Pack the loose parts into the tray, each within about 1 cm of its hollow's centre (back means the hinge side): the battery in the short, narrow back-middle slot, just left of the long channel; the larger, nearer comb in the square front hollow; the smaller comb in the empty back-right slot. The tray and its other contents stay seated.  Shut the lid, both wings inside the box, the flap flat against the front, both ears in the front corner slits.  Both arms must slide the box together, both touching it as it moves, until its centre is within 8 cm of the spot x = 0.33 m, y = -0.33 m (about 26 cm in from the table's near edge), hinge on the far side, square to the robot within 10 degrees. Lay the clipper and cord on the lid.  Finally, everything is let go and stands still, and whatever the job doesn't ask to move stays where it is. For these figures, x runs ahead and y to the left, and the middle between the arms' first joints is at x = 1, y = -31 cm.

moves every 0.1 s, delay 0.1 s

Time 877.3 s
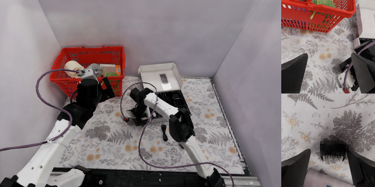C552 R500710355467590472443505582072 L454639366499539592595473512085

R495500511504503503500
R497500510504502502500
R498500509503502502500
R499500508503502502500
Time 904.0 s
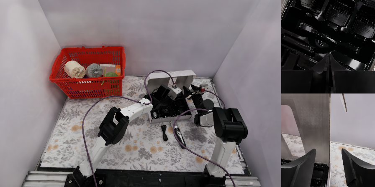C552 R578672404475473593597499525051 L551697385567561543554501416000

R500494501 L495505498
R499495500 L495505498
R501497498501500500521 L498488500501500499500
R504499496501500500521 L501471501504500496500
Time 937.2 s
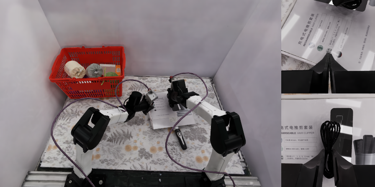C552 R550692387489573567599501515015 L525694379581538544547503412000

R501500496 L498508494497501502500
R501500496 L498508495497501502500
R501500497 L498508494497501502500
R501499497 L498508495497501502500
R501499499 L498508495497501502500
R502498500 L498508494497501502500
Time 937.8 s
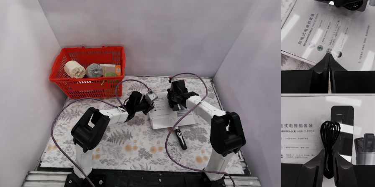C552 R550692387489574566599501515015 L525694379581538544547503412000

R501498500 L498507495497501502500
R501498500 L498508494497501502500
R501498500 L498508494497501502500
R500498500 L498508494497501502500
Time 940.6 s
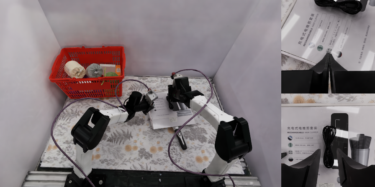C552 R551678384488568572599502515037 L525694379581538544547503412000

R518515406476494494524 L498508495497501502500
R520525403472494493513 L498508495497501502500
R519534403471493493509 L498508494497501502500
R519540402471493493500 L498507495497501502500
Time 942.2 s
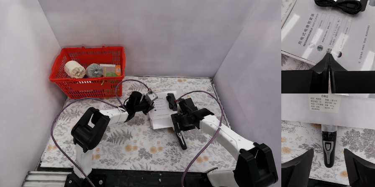C552 R559694338491593536597500525060 L525694379581538544547503412000

R501501498 L498508495497501502500
L498508495497501502500
L498508494497501502500
L498508495497501502500
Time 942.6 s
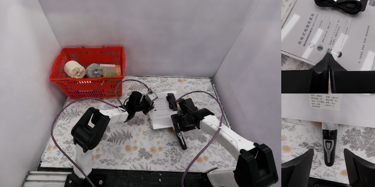C552 R559694337491593535597500525060 L525694379581538544547503412000

L498508495497501502500
R503513495 L498508494497501502500
R506525490 L498508494497501502500
R505534492 L498508495497501502500
R500532502503501501500 L498508495497501502500
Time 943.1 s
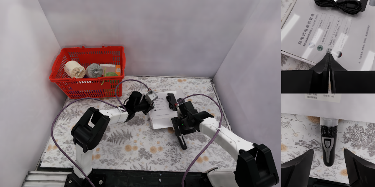C552 R562702331493595530597499525060 L525694379581538544547503412000

R495523513506501502500 L498508495497501502500
R494520516506501502500 L498508494497501502500
R495515514505501501500 L498508495497501502500
R496512511503501501500 L498508495497501502500
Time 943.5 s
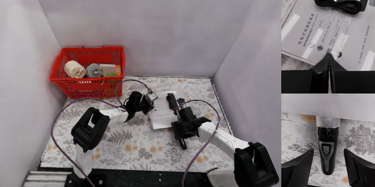C552 R561708332491594533597500525060 L525694379581538544547503412000

R496507510 L498508495497501502500
R497505509 L498508494497501502500
R498505507501501500460 L498508495497501502500
R498505506501501500460 L498508494497501502500
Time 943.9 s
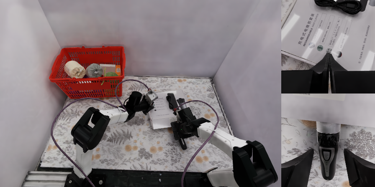C552 R561708333491593535597500525049 L525694379581538544547503412000

R498505505501501500460 L498508494497501502500
R498505505501501500467 L498508495497501502500
R499505505501501500467 L498508494497501502500
R499505505501501500467 L498508495497501502500
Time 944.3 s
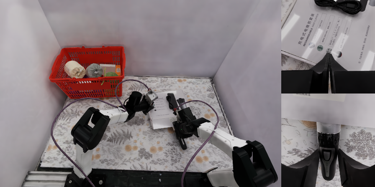C552 R561708333491593535597500525035 L525694379581538544547503412000

R501500491 L498508494497501502500
R503495478 L498508495497501502500
R506495465 L498508494497501502500
R508496455 L498508495497501502500
R509479464499501499490 L498508495497501502500
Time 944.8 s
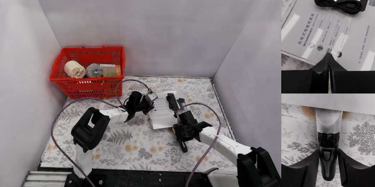C552 R561708325489593536596501527035 L525694379581538544547503412000

R508462477 L498508494497501502500
R507444504501504499490 L498508494497501502500
R505431526502507500490 L498508494497501502500
R504434549503509500490 L498508495497501502500
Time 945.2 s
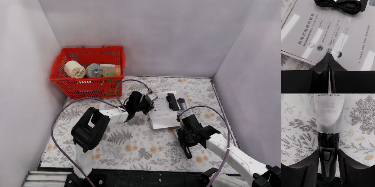C552 R562696322489593536596501526035 L525694379581538544547503412000

R506446559501509499490 L498508495497501502500
R506464562498507498490 L498508495497501502500
R505472565498504498490 L498508494497501502500
R503475570501502499490 L498508494497501502500
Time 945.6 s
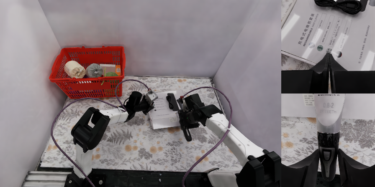C552 R563684342494593536599500516035 L525694379581538544547503412000

R502477574502501500490 L498508495497501502500
R501483575503500501490 L498508495497501502500
R501488576 L498508495497501502500
R500498573 L498508495497501502500
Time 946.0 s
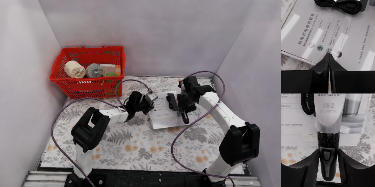C552 R564681367495593537599500514035 L525694379581538544547503412000

R500505572 L498508495497501502500
R500517556502498500490 L498508495497501502500
R501525542502498500490 L498508495497501502500
R501516521 L498508494497501502500
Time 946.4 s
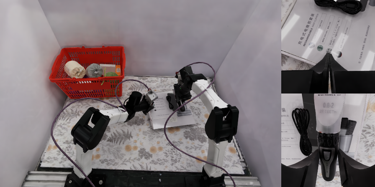C552 R564690385496594535599499514035 L525694379581538544547503412000

R500500517505499501490 L498508495497501502500
R500490515507499502490 L498508495497501502500
R500490515507499502490 L498508495497501502500
R500490515507499502490 L498508494497501502500
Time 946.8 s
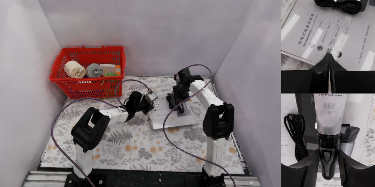C552 R564693385496594533599499515035 L525694379581538544547503412000

R500490515507499502490 L498508495497501502500
R500490515507500502490 L498508495497501502500
R500490515507500501490 L498508495497501502500
R500491512506500501490 L498508495497501502500
R500492505 L498508495497501502500
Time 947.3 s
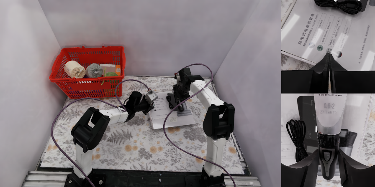C552 R564692389494592538599500515035 L525694379581538544547503412000

R500494500 L498508495497501502500
R500495498 L498508494497501502500
R500497497 L498508495497501502500
R500498496 L498508495497501502500
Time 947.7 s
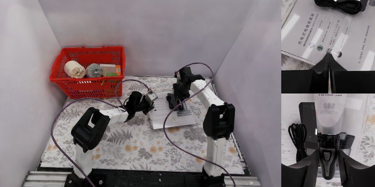C552 R564691390494591540599500516035 L525694379581538544547503412000

R500498496 L498508494497501502500
R501499496 L498508495497501502500
R501499496 L498508495497501502500
R500499497 L498508495497501502500
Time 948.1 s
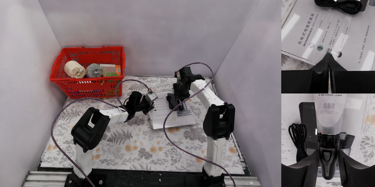C552 R564691390494592539599500516035 L525694379581538544547503412000

R500498498 L498508494497501502500
R500498499 L498508495497501502500
R500498500 L498508494497501502500
R500498500 L498507495497501502500
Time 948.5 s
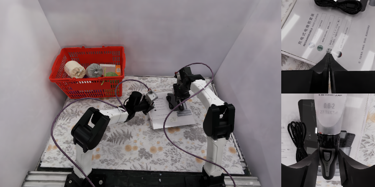C552 R564691389494592538599500516035 L525694379581538544547503412000

R500498501 L498508495497501502500
R500498501 L498508495497501502500
R500498501 L498508495497501502500
R499502500499501500490 L498508494497501502500
R499506499 L498508494497501502500
R499508499498501499490 L498508495497501502500
R500511499497501499490 L498508495497501502500
R500511499497501499490 L498508495497501502500
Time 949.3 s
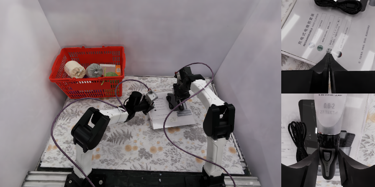C552 R564691389494592539599500516035 L525694379581538544547503412000

R499511499497501499490 L498508494497501502500
R499511499497501499519 L498508494497501502500
R499511498497501499519 L498508495497501502500
R499512498497501499518 L498508495497501502500
R500513497497501499500 L498507495497501502500
R500513497497501500500 L498508495497501502500
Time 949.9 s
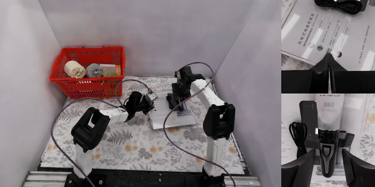C552 R564690390494592539599500516052 L525694379581538544547503412000

R500513497496501500500 L498508495497501502500
R500513497497501500500 L498508495497501502500
R500501498499501500500 L498508495497501502500
R500487498503500501500 L498508495497501502500
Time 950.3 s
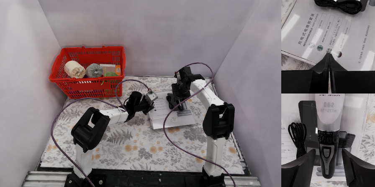C552 R564692389494592538599500515052 L525694379581538544547503412000

R500474499506500501500 L498508495497501502500
R500463499509500502500 L498508495497501502500
R500457498510500502500 L498508495497501502500
R501451498512500502500 L498508495497501502500
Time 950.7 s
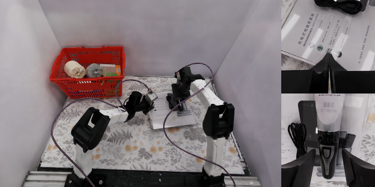C552 R564689390494592540599500515052 L525694379581538544547503412000

R494453485514500501500 L498507495497501502500
R489459471514500500500 L498508495497501502500
R482471453518501499489 L498508495497501502500
R472476447524501498489 L498508495497501502500
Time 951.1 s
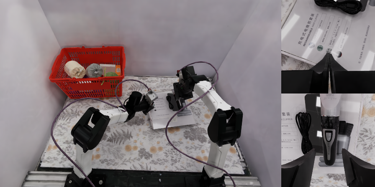C552 R562682381494589546599499515050 L525694379581538544547503412000

R469485445530502500468 L498508495497501502500
R469488452534503503476 L498508495497501502500
R472495460535504507466 L498507495497501502500
R473500464535504510481 L498508495497501502500
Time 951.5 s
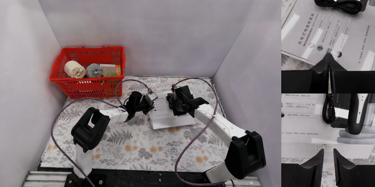C552 R552686356493578562598495519011 L525694379581538544547503412000

R478508476531504511490 L498508494497501502500
R482512486527505512500 L498507495497501502500
R490501504521506510500 L498508495497501502500
R494490512517506508500 L498508495497501502500
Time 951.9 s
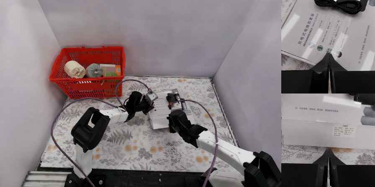C552 R546696344488566574598497519000 L525694379581538544547503412000

R495479516514505507500 L498508495497501502500
R497481512511504505500 L498508495497501502500
R499486507508503503500 L498508495497501502500
R501489504506502502500 L498508495497501502500
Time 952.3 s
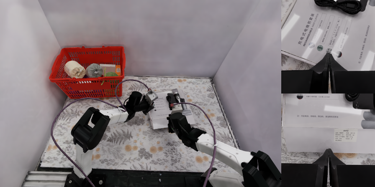C552 R545693348487559580599500516000 L525694379581538544547503412000

R501491503505502501500 L498508495497501502500
R501494502503501501500 L498508495497501502500
R501497501 L498507495497501502500
L498507495497501502500
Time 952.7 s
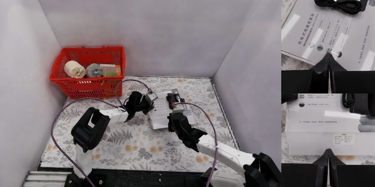C552 R545691349488555583599500514000 L525694379581538544547503412000

R501502499 L498508495497501502500
R501502499 L498508495497501502500
R501502499 L498508495497501502500
L498508495497501502500
L498508495497501502500
R500509501 L498508495497501502500
R499516502 L498508495497501502500
R498522503 L498508495497501502500
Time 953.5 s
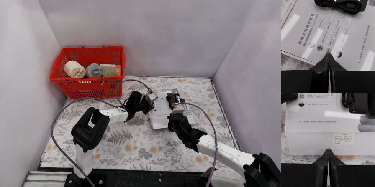C552 R545692348488555583599500514000 L525694379581538544547503412000

R497525504 L498508495497501502500
R496525507 L498508495497501502500
R495523510 L498508495497501502500
R494519514 L498508495497501502500
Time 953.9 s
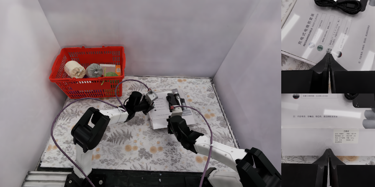C552 R545699349488556582599500514000 L525694379581538544547503412000

R495517516 L498508495497501502500
R495514517 L498508495497501502500
R495512517 L498508495497501502500
R495509518 L498508495497501502500
